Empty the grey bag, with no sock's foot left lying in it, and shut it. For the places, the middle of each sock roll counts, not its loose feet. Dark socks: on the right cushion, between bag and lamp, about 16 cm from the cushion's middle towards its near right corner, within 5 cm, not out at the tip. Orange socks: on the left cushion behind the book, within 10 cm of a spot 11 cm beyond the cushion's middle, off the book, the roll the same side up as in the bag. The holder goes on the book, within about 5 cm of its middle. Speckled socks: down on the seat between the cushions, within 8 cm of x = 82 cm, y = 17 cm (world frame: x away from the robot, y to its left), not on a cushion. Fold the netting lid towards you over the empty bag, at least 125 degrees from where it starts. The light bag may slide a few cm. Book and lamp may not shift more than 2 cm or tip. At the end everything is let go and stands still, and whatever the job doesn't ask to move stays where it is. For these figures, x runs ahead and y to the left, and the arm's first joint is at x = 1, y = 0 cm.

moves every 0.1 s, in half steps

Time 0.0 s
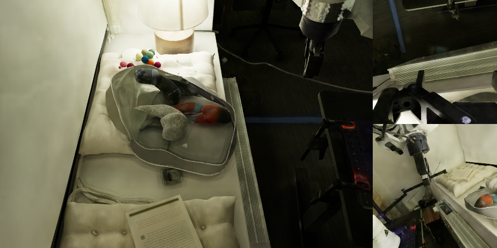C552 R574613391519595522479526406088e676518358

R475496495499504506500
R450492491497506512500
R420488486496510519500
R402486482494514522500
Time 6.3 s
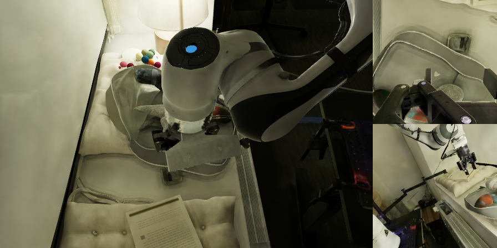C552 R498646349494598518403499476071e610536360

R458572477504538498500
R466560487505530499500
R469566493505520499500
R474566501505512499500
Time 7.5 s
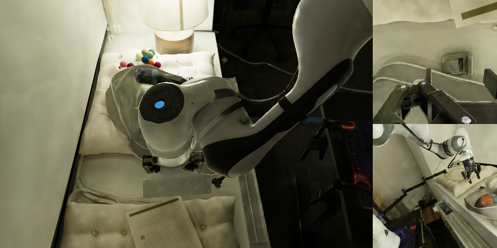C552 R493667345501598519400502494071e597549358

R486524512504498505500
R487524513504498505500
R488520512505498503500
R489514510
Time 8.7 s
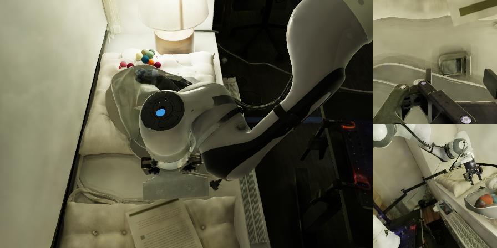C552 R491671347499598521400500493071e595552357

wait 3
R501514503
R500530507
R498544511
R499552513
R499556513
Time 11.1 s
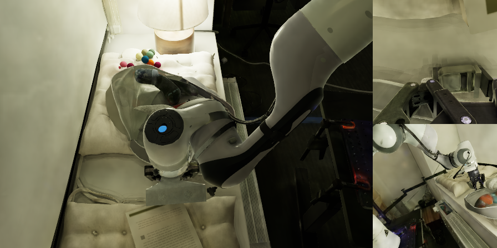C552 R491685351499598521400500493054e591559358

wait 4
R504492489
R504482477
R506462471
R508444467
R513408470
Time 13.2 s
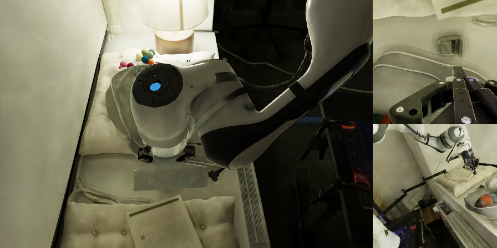C552 R489654344496598521400498494000e599546357

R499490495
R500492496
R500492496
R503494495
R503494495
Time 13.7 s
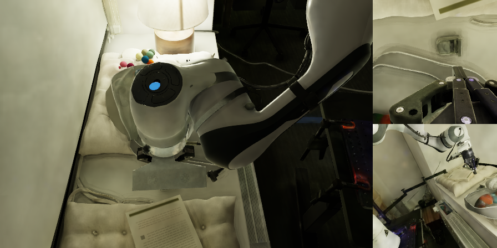C552 R488654344496598521400497494000e599546356

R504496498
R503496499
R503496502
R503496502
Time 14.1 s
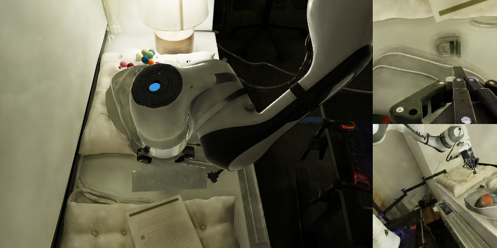C552 R488654343496598521400497494000e599546356

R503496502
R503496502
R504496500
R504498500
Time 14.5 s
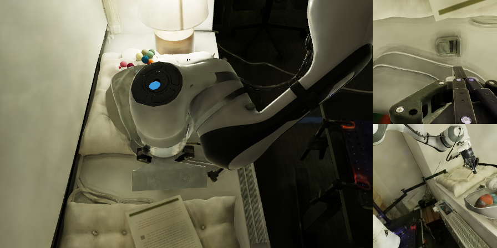C552 R488653343496598521400497494000e600546356

R504500500
R504500500
R504502500
R504504500499490497500
R503508502498482496500
R503512502497468494514
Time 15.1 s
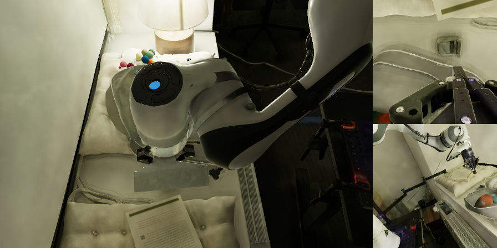C552 R488653343496598521401498488002e600546356

R501516503497460494507
R498520503494454494509
R496522502492450493500
R495524501492448493508
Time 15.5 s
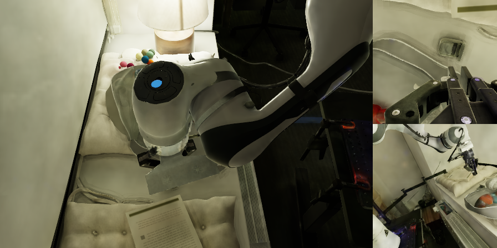C552 R489655344496598518406503466012e599546357

R493524500492448493500
R491526499492448493509
R489528498492446493500
R488530497492446493508
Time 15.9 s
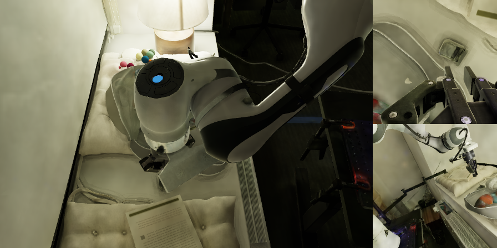C552 R489657345497599515419506442021e599546360

R487532499493448496500
R485532498493448496509
R484530500493448496500
R484530500494446494508
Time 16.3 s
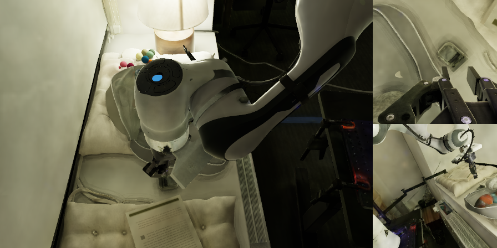C552 R490660345498599511437507423030e598547362

R483528502494446494500
R481528500494446494509
R478528501494448494500
R476528502494448494508
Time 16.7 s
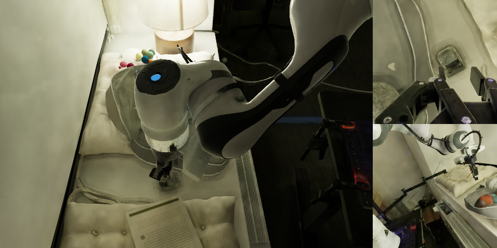C552 R490663345500600508460507409039e597549365

R475528504496448495500
R474528505496448495516
R475526506496448495511
R475526506497448494511
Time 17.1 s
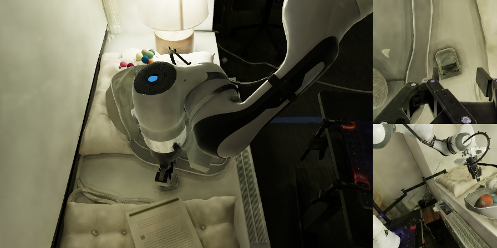C552 R490666345502600505486505401054e595551367

R475524506497448494500
R477522507497454494500
R477520507497460494500
R477514507498474496500
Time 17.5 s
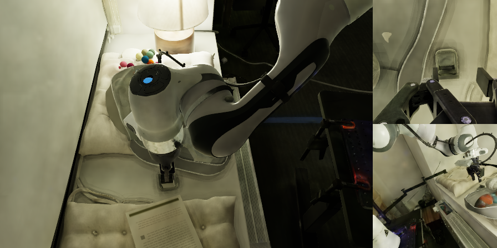C552 R489668345504600503509503400054e594554368

R478510506501484498500
R480508507501492498500
R483506506
R483504506
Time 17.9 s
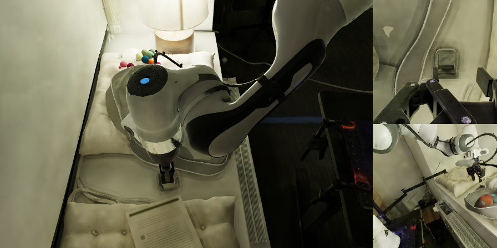C552 R489669345505600503514503401054e593555369

R483504506
R483506506
R488506505
R493504500
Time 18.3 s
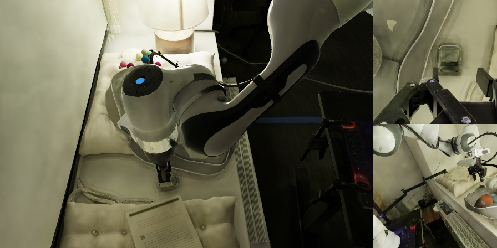C552 R487669346505600504514503401054e592557370

hold
hold
R504496498
R503496499
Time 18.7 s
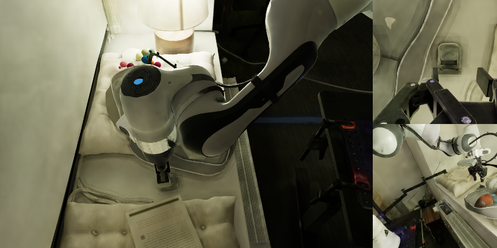C552 R486669346505600503514503401054e591558370

R503498502
R503498502
R503498502
R503498502
R503498502
R503498502
R507516504
R508536507
R509554508503500502500
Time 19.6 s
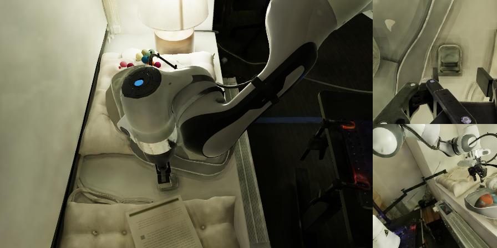C552 R487671347506600504514503401054e591558370

R507564509
R501556503
R497552501
R494544499
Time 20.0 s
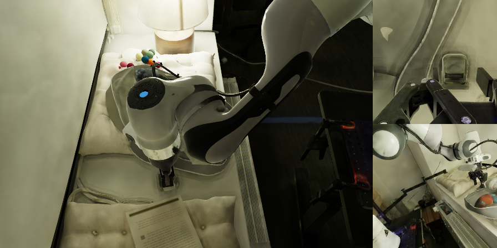C552 R489678348506600505514504401054e590560371

R492540498
R491532495
R491530495
R491528495
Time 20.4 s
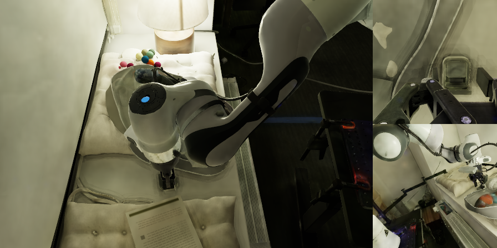C552 R489681348506600505514504401054e589562371

R491530495
R492530498
R492532498
R492530498
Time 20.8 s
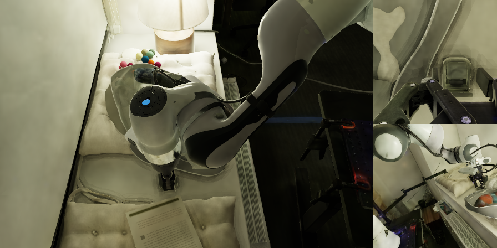C552 R489682348506600505514504401054e589563370

R492528498
R493526496
R492524498
R492522498500500504460
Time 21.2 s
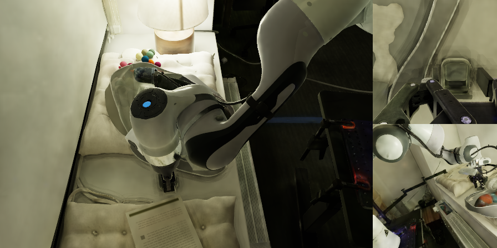C552 R489684348506600505514504401053e588563370

R491520499500500504460
R491518499500500504460
R491518499500500504460
R491518499500500504463
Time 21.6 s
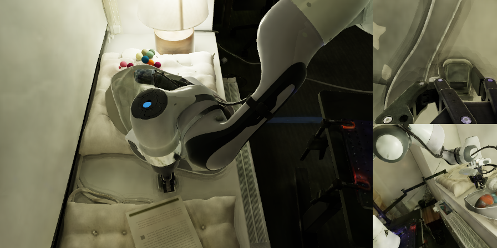C552 R489684348506600505514504401038e588563370

R494518499501500503463
R496518500501500503463
R496516500
R496516500
R496516500
R496516500
R496516500
R496516500
R496516500
R496516500
R496516500
R496516500
R496516500
R496516500
R496516500
R496516500
R496516500
R496516500
R496516500
R496516500499500502514
R496516500499500502510
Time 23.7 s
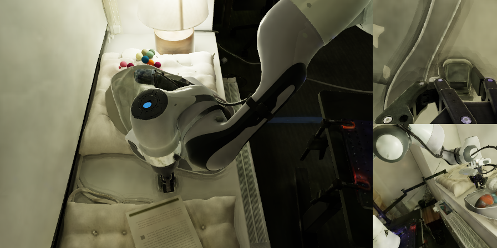C552 R489684348505600505514504401041e588563370

R496516500499500502510
R496514500
R497506498
R497500498
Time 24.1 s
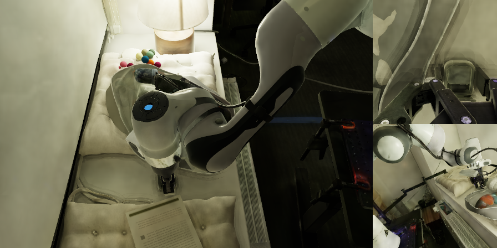C552 R488686348505600505514504401048e588564370

R497500498
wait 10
R500500500500500500460
R500500500500500500460
R500500500500500500460
